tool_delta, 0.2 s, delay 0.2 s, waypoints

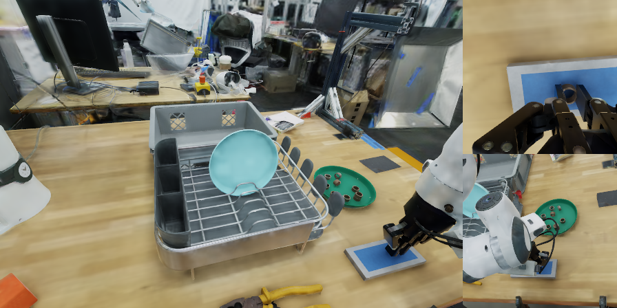R 395 448 286, 0 100 1, -99 0 -17, 19. Camera 480, 3 58 81, 100 -5 0

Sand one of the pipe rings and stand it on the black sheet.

R502464496501502499481
